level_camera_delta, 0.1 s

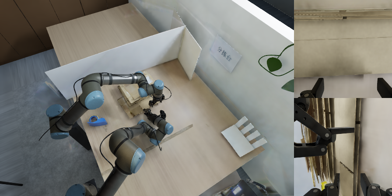R -16 1305 655, -57 44 69, 22 90 -38, 38. L 85 1317 737, -2 100 3, 86 0 51, 88. Camera 1342, 0 85 52, 100 0 0

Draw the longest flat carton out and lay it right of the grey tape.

R494499495498501498500 L492476497500511498500
